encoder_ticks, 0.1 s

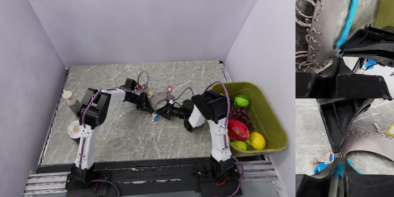R joints 19 127 35 82 -46 -6, 350 -55 28, 40 91 -13, 91 -41 -2, 7. L joints -24 134 86 -14 53 -32, 361 -21 30, -7 -85 -52, -8 -51 85, 2. Camera -141 19 881, 57 -2 -82, -6 -100 -2
2267,3490,2441,2980,1526,1982,7,1770,3567,3026,1893,2653,1679,2

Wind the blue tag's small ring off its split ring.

2267,3458,2441,2924,1524,1961,16,1766,3523,2952,1988,2607,1640,0
